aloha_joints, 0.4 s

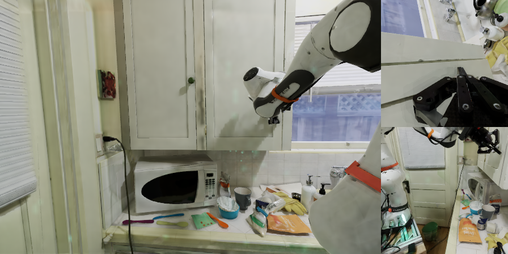R joints -24 -17 -6 -123 -58 133 -22, 459 -401 498, 16 -79 -60, -31 53 -79, 0. Camera -74 448 563, 85 -52 -9, -53 -85 -2
[-0.413, -0.294, -0.112, -2.155, -1.005, 2.319, -0.380, 0.00]

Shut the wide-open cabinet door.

[-0.409, -0.302, -0.099, -2.147, -1.021, 2.311, -0.374, 0.45]
